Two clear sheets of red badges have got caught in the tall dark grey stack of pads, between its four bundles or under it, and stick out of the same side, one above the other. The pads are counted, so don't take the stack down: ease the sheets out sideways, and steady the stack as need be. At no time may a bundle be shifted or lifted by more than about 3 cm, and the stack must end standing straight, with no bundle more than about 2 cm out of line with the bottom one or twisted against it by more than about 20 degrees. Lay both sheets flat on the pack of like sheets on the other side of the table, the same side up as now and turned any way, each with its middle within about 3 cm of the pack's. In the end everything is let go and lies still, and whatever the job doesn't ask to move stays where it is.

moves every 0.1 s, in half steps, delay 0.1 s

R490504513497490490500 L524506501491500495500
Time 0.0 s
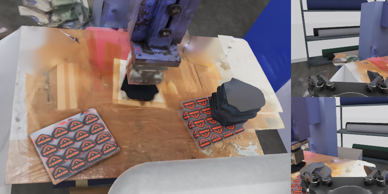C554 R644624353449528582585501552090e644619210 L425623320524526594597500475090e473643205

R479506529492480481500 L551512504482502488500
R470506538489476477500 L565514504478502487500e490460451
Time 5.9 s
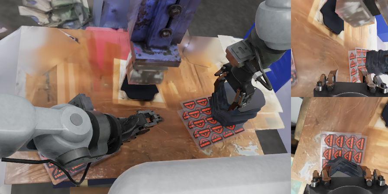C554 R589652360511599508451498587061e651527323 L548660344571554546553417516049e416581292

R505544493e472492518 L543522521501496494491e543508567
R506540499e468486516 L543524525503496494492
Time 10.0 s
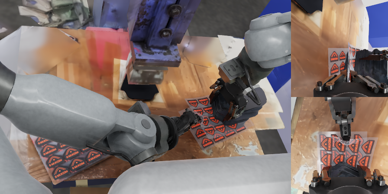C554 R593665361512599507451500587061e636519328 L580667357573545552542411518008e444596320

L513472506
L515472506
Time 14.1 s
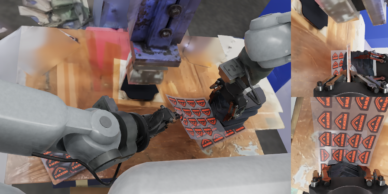C554 R593665361512599507451500587061e636519328 L559653346573546551543411518009e422584301

L439498481500496500492
L432500490500494500492e464468436
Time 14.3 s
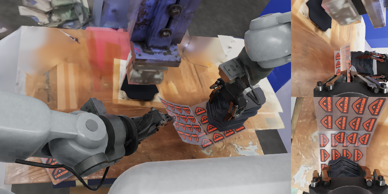C554 R593665361512599507451500587061e636519328 L553652344572545552543411518009e418581295

L437500494498494500492e470468439
L435502496498492500492
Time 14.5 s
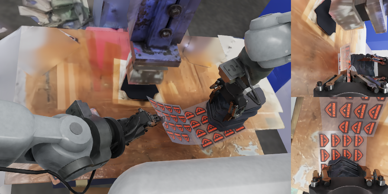C554 R593665361512599507451500587061e636519328 L546652343571545553542411519009e414578287

L431500494500492500492
L435502494500492500492
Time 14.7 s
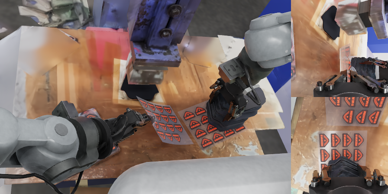C554 R593665361512599507451500587061e636519328 L539652342570546555542411520009e411576280

L435500496500492500492
L431502494500494500492
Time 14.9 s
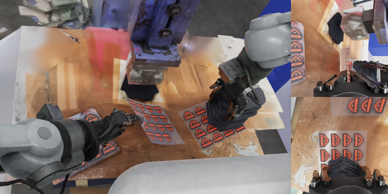C554 R593665361512599507451500587061e636519328 L532652342569546557541411521009e408575271

L433500496500492500492
L431504498500492502492
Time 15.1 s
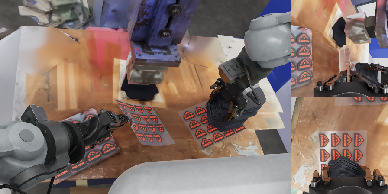C554 R593665361512599507451500587061e636519328 L526652341568545558541411522009e407574261

L429504495500492500492
L433506496500492500492
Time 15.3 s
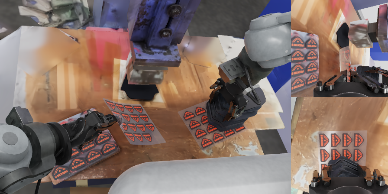C554 R593665361512599507451500587061e636519328 L519652340567545559540411523009e406574251

L434512490500492502492
L434516484
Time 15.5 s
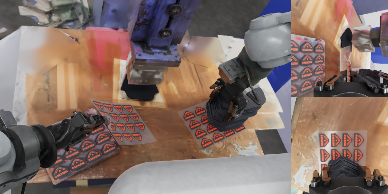C554 R593665361512599507451500587061e636519328 L513653339565545561540411524009e407574242

L440518485
L441524481
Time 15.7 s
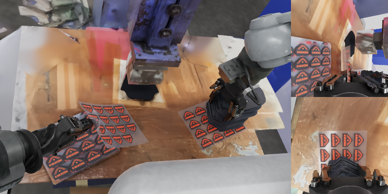C554 R593665361512599507451500587061e636519328 L507654337565545561540411524009e408575233

L440530473
L444532475
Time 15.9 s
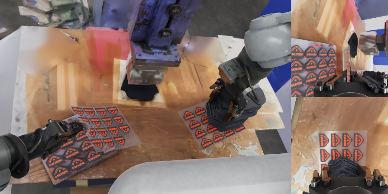C554 R593665361512599507451500587061e636519328 L501656334565545562540411523009e410575227

L446534472
L450536472
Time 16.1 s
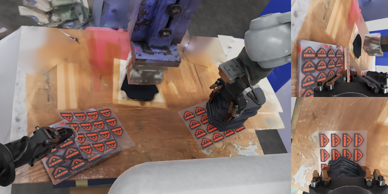C554 R593665361512599507451500587061e636519328 L496659331564545562540411523009e412575222

L455536475
L466532482e506502483
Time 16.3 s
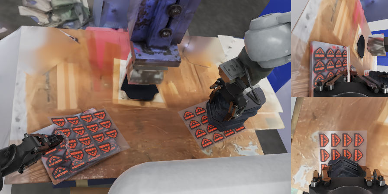C554 R593665361512599507451500587061e636519328 L492662329564545562540411523009e413575219

L474530485e503504494
L479526491
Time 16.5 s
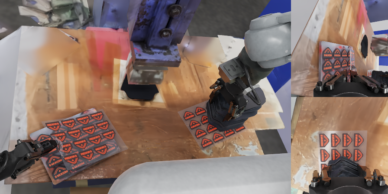C554 R593665361512599507451500587061e636519328 L489665327564545562540411524009e413575218

L483520494
L487518496
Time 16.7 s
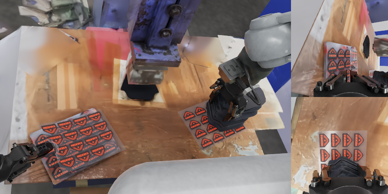C554 R593665361512599507451500587061e636519328 L487666326564545562539411524009e413575218

L491516495
L491516495
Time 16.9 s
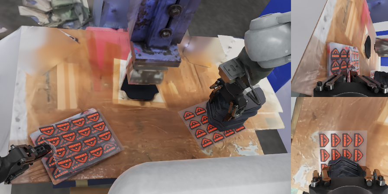C554 R593665361512599507451500587061e636519328 L486668325564545562539411524009e413575218

L492514497
L492514499
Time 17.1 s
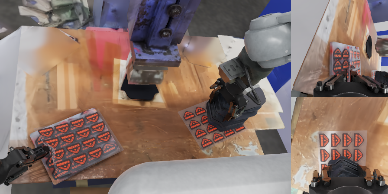C554 R593665361512599507451500587061e636519328 L486669325564545562539411524009e413575219

L494514497
L494514497
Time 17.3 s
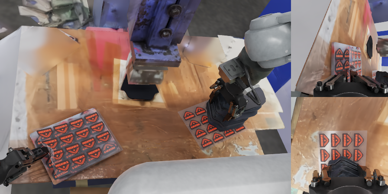C554 R593665361512599507451500587061e636519328 L485670325564545562539411524009e413575220

L494510497
L496508499
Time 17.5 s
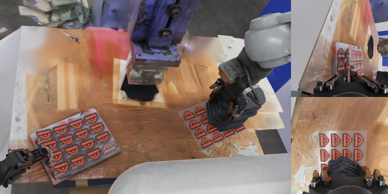C554 R593665361512599507451500587061e636519328 L485671324564545562539411524009e412575220

L498504500
L498504500
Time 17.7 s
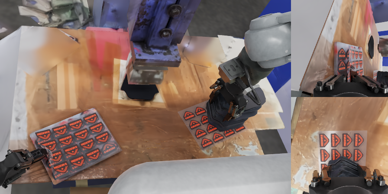C554 R593665361512599507451500587061e636519328 L485671324564545562539411524009e412575220

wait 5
R493502495502502500500 L498498502500498498514
R489504489 L498498502
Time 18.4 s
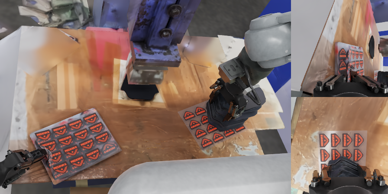C554 R593665361512599508451499587061e636520328 L485671324564546562539411524009e412575221

R484506484500500498500e463486509 L498496500500498500513
R486508486e453480508 L500496500500498500506
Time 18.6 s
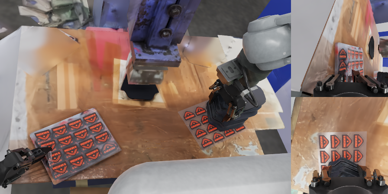C554 R591665360513599508452499588061e634519328 L484671324563545562539411525020e412575221

R495510491 L487494492
R497514494 L470494482
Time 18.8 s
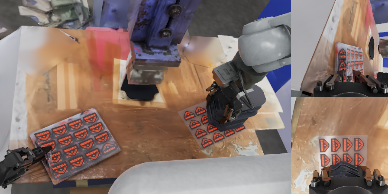C554 R590666359513599508452499588061e630518329 L484671324563545563539411525023e413575219

R499520494e467494510 L461494477
R499522494e459492511 L461492479
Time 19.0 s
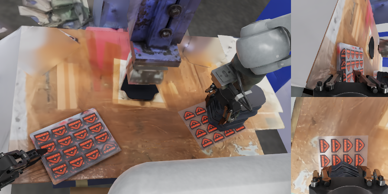C554 R590667359513599508452499588061e628518330 L481670322563545563539411525023e415574215

R506518499 L468486484
R502518498 L472480485
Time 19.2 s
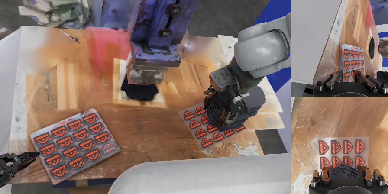C554 R590669359513599508452499588061e625517331 L478669319563546563539411525023e417574211

R502516500 L481472490
R504512500e470492504 L489470495
